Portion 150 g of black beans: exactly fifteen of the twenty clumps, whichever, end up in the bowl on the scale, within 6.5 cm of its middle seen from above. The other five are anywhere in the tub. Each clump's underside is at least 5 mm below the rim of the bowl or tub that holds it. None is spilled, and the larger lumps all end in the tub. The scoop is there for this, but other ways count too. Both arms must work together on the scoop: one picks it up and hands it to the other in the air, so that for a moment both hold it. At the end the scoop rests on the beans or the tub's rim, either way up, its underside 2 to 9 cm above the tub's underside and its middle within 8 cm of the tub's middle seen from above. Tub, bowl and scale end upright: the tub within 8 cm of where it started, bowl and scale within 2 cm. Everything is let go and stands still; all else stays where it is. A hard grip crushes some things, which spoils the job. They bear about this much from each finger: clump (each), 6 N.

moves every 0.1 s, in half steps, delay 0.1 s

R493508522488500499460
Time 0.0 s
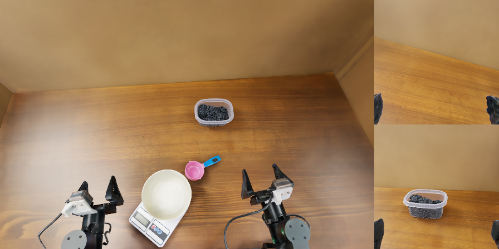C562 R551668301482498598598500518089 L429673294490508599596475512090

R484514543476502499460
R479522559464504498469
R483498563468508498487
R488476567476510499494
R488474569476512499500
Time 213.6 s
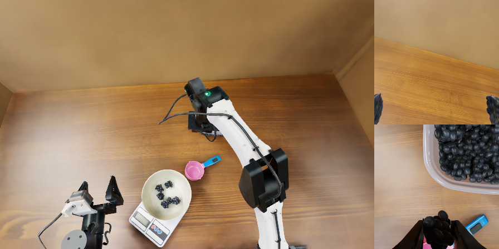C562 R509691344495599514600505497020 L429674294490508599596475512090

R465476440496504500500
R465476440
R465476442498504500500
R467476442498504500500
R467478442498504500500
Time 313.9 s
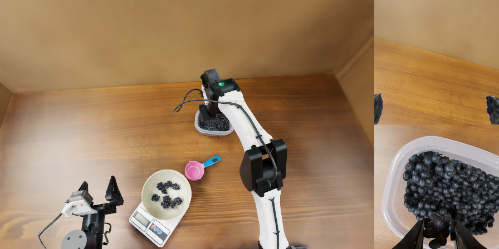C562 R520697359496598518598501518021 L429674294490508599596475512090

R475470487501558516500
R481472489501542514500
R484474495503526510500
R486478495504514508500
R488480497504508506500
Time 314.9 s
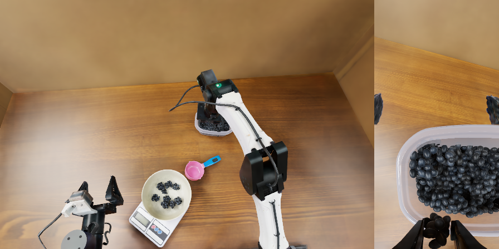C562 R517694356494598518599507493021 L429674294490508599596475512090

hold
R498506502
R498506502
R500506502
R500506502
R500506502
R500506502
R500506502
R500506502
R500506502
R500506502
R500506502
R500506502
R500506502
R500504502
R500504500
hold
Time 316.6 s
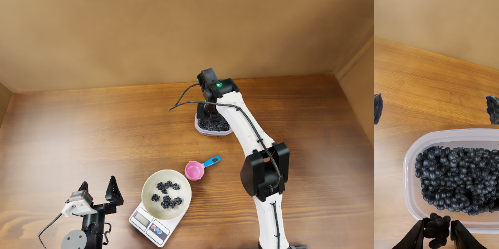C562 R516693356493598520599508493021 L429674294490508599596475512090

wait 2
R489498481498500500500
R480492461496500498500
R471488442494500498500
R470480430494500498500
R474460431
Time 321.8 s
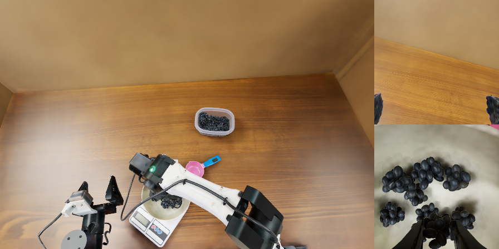C562 R482701288502600499600498497021 L429674294490508599596475512090

hold
R494496506502498502516
R487492509504498506516
R485472513504498508509
R483450517506498508500
R483430519505498510500
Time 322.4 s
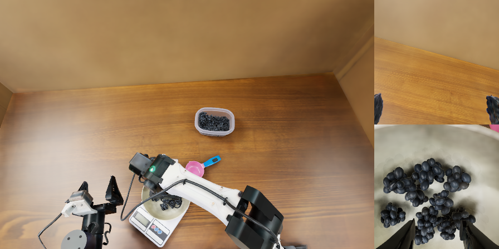C562 R481701288502600499600498497036 L429674294490508599596475512090

R483416521505500510500
R491416522506500508500
R495420524504500508500
R510430533504498504500
R522436541504496502500
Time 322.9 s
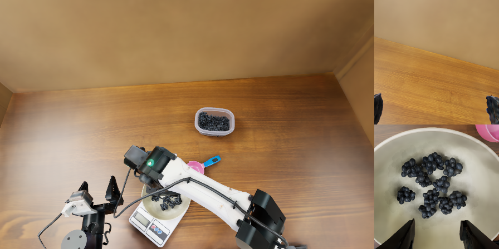C562 R481688289502600500600498497036 L429674294490508599596475512090

R537452556
R543468564504494500500
R545478566506492500500
R538482570508490502500
R536484570508490504500
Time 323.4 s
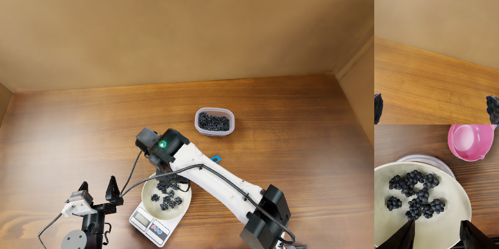C562 R490682297504600500600496497036 L429674294490508599596475512090

R536484574510490505500
R536484574510490505500
R536486576510490505500
R534488576510490505500
R536494576510490505500
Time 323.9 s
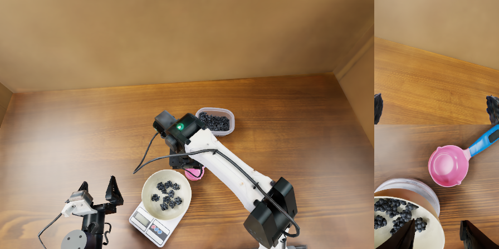C562 R499682308504600502600496499036 L429674294490508599596475512090

R536500576510490503500
R536504576508490502500
R536508576506490500500
R536514578506490500500
R538522578504490500500
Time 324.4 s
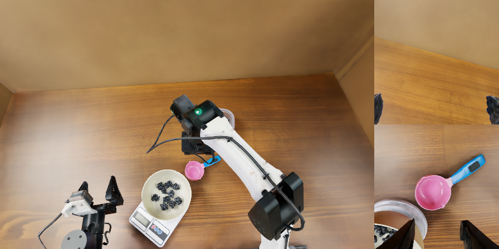C562 R507681321502600508600498501036 L429674294490508599596475512090

R538526576504490500500
R538526576506490500500
R536526576506490500500
R538526576504490500500
R538526576504490500500
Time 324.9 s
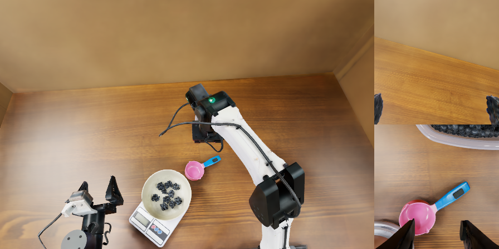C562 R515684332501599510600499503036 L429674294490508599596475512090

R540528576506490500500
R538528576506490500500
R540528576506490500500
R540528578506490500500
R542530574504492500500
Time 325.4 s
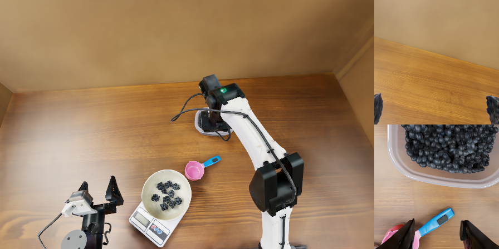C562 R522687344501599514600498506036 L429674294490508599596475512090

R542530572504492500500
R539538564502492500500
R531542556500492500500
R524540543500492502500
R516538539502492502500
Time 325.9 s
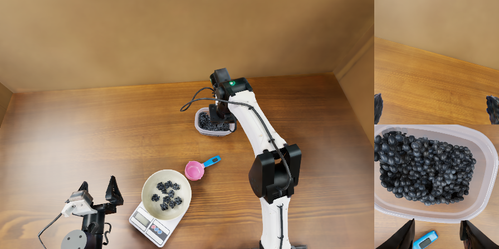C562 R530692354501599516600497508036 L429674294490508599596475512090

R510534535502494504500
R506538530
R507540526498496504500
R505538528
R505532528502498504500
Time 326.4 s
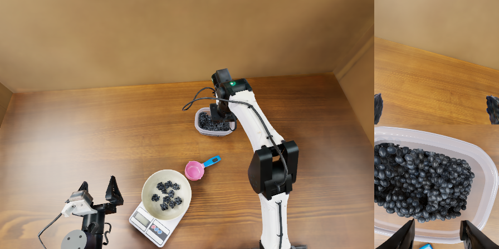C562 R531696358501598518599497510036 L429674294490508599596475512090

R505532526
R507532522
R507532516
R507530514
R507526516
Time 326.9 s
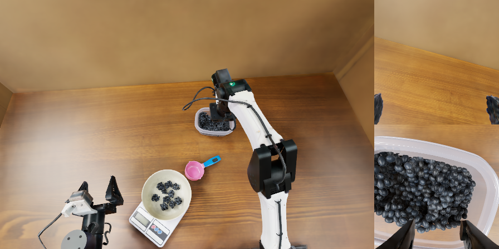C562 R530697360501598519599497510036 L429674294490508599596475512090

R507522516
R507522516
R505518512
R500506508
R496498506
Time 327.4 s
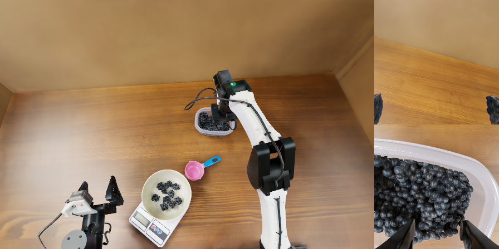C562 R532701361501598518599497510036 L429674294490508599596475512090

R494496504
hold
hold
hold
R504514494498500500495
R507530488494500498495
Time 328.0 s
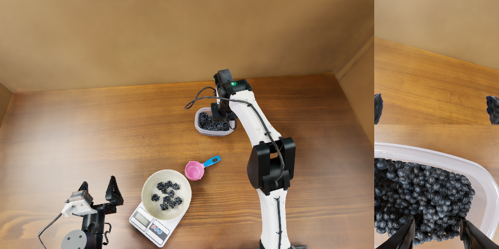C562 R532700362499598519599499510036 L429674294490508599596475512090

R509542486492500498500
R509552486490500497500
R509556490492500498500
R509558488492500498500
R509556486490502497500
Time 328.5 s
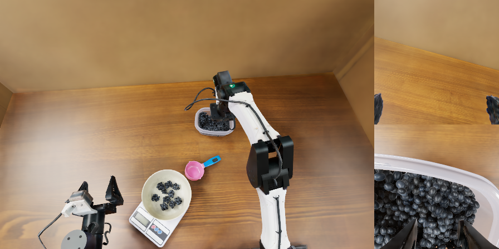C562 R531705364499598521599499511032 L429674294490508599596475512090

R509550486490502497500
R509542486492502498500
R509538484492502498500
R509538484492502498500
R509536484492502498500
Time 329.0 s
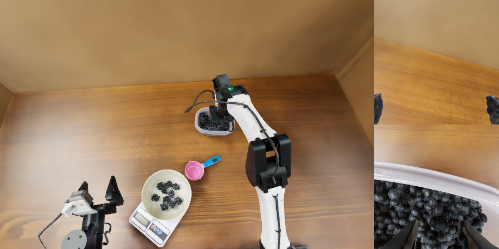C562 R531709365499598522599499511032 L429674294490508599596475512090

R509540484490502497500
R509540484490502497500
R509536486492502498500
R509532490
R511530489494502496500
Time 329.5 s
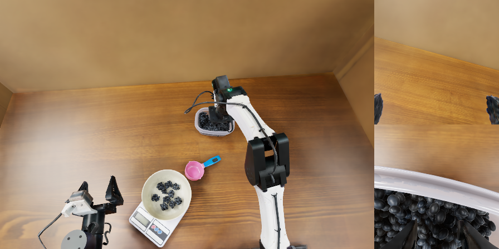C562 R530711366497598521599500511032 L429674294490508599596475512090

R513530487494502496500
R513528485494502496500
R513528481492502496500
R515526481492502494500
R515524481492502494500
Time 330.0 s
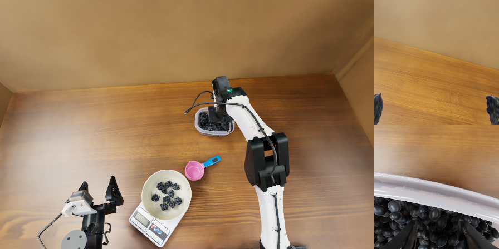C562 R530712366496597522599501511032 L429674294490508599596475512090

R515518485492502494500
R512510493496502496500
R510506495
R510506495
R508504496
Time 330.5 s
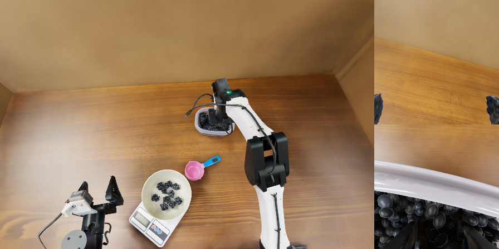C562 R530715365498598520599500511032 L429674294490508599596475512090

R508502498
R508502498
R506502498498502498495
R506500500500502498495
R506500502500502498495
R504500500500500498495
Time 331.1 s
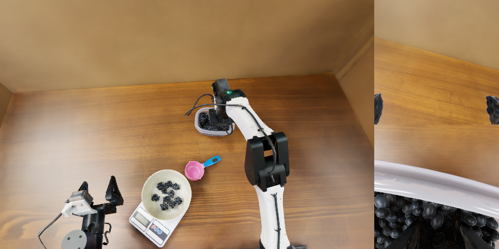C562 R531715365498598519599500511027 L429674294490508599596475512090

R500500502500500500495
R500500500500500500495
hold
hold
R496500500
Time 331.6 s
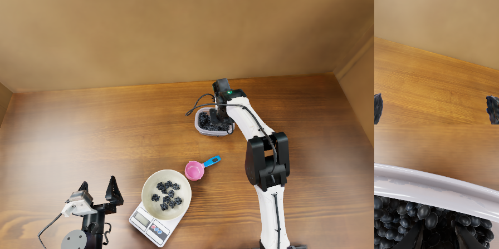C562 R532715365499598520599499510021 L429674294490508599596475512090

R496500500
R496500500
R496500500
R496500500
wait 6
R496492502
R496484504504500502500
R496472508506500502500
R496460508508500502500
R493446516514500505500
R491430526520500505500
R490410530522500505500
R488392529522500505500
R479378523522502507500
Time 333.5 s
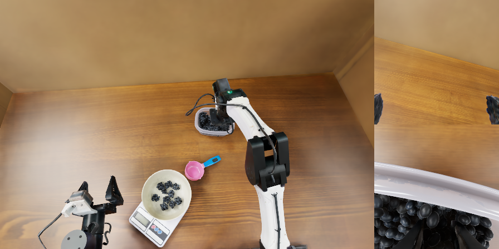C562 R532714365500598519599498510021 L429674294490508599596475512090

R469376512520504509500
R454386498515510513500
R442394491513516515500
R442406497515512515500
R438410499517512517500
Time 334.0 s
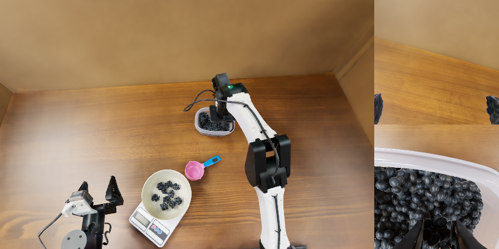C562 R530707362500599517600499505021 L429674294490508599596475512090

R442410499517512517500
R442410495517514517500
R448414499517508517500
R452416497515508517500
R456424496513506515500
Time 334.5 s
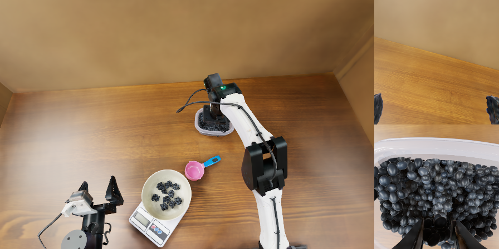C562 R524703360499598517600501498021 L429674294490508599596475512090

R456426496513506515500
R452424495513504515500
R454422494513504515500
R456420496513506517500
R456420500515504517500
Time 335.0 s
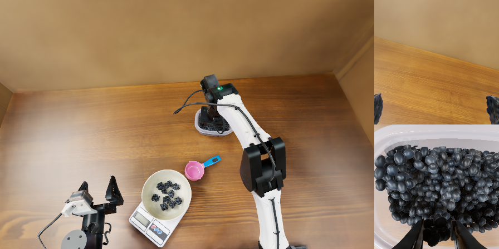C562 R522703357499599515600502494021 L429674294490508599596475512090

R460422502515502515500
R464422506517500515500
R466424508517500515500
R468424508517500515500
R468424506515498515500
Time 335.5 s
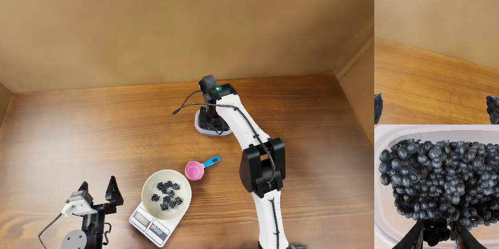C562 R521703356499599514600502491021 L429674294490508599596475512090

R468424506515498513500
R472432509515498513500
R480452505512500509500
R492482502
hold
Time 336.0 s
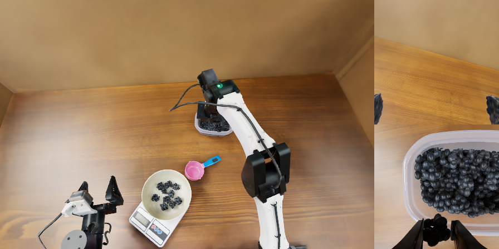C562 R517692357493597521599509492021 L429674294490508599596475512090

R502510500
R502510500
R502510500
R502510500
R500510500
R502510500
R500510500
R500510500
R500510500
R500508500
R500508500
R500508500
R500508500
R500506500
hold
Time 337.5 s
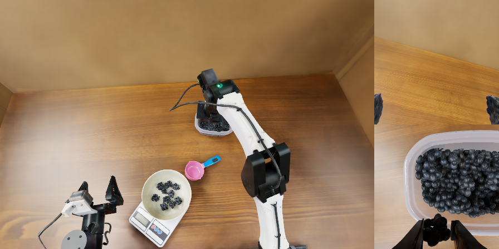C562 R516693357493598521599509492021 L429674294490508599596475512090

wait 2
R487488485
R474476471500498500500
R464466454500496500500
R465454444498496500500
R471444436
R475434441502500500500
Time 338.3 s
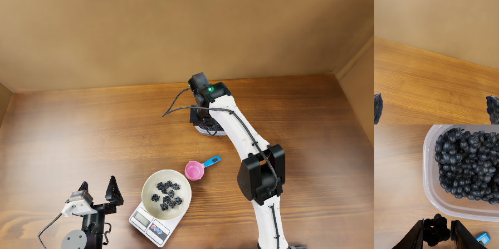C562 R509692351492598518599509495021 L429674294490508599596475512090

R475432439502500500500
R475436439500500500500
R475440439
R475438441502502500500
R475438439502502500500
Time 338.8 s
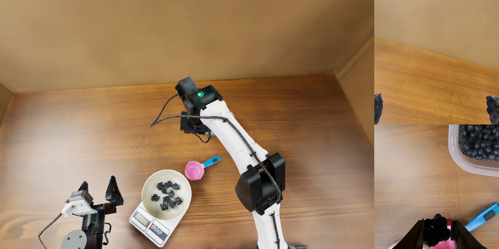C562 R502685340492599514600508497021 L429674294490508599596475512090

R477438439502502500500
R475440441502502500500
R475440441504502500500
R473442442506502502500
R473442440506502502500
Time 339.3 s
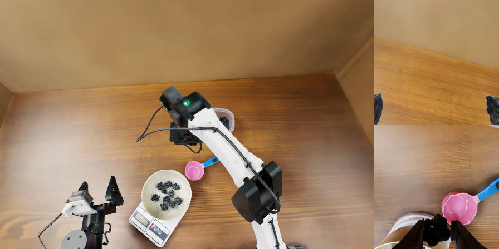C562 R493681325494600508600506499021 L429674294490508599596475512090

R475448439504502502500
R475456437504502500500
R475462437504502500500
R477466435502502500500
R479470435502502500500
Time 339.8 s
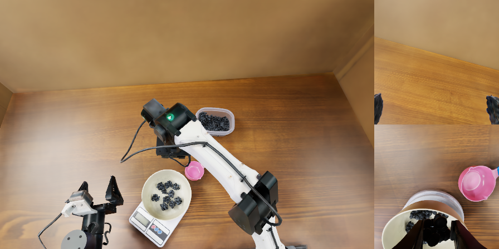C562 R485677314494600506600506501021 L429674294490508599596475512090

R481476435500502498500
R486480431498502496500
R488482429496502496500
R492494431496502496500
R496508434494504494500
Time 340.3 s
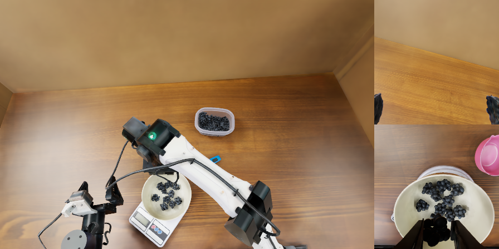C562 R478677301496600503600504503021 L429674294490508599596475512090

R503526446494504494500
R506538458496504494500
R505544472498504496500
R505546476
R505542480500502498500
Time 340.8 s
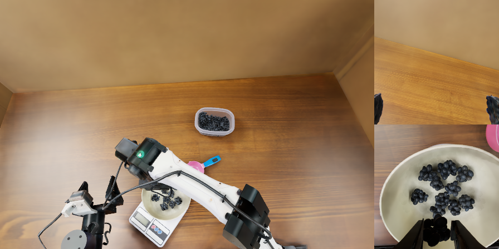C562 R476687292502600499600498503021 L429674294490508599596475512090

R509536482
R507528486500502498500
R505524488
R503520490
R502522492
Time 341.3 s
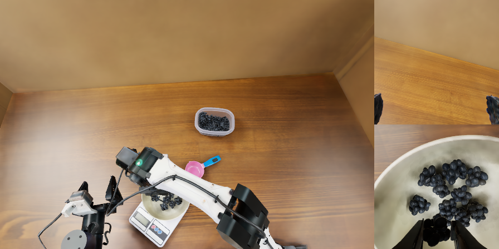C562 R474695290502600499600498502021 L429674294490508599596475512090

R504524492500502498500
R506526492
R508528492
R506526492
R508526492
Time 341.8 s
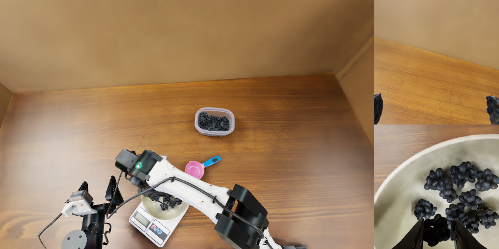C562 R473698290501600500600499501021 L429674294490508599596475512090

R510522493
R512516493
R512514493
R512514493
R512514493
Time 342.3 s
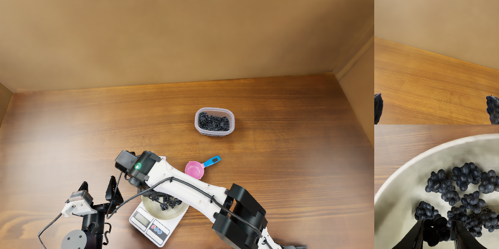C562 R472699290501600500600499501021 L429674294490508599596475512090

R508508494
R504502498
hold
hold
hold
R494494506504500504516
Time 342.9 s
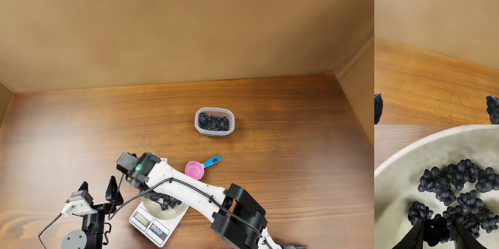C562 R474701289503600499600497501021 L429674294490508599596475512090

R487490509506500508516
R487470511506500508509
R491448514504500506500
R491426516506498508500
R487412519507498510500
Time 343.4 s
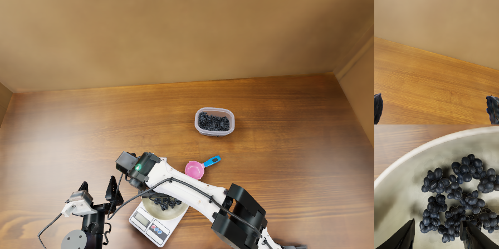C562 R473699289502600499600498501036 L429674294490508599596475512090

R495412520506498508500
R501410524506500506500
R518420535504498504500
R532432542504496502500
R547454555504494500500
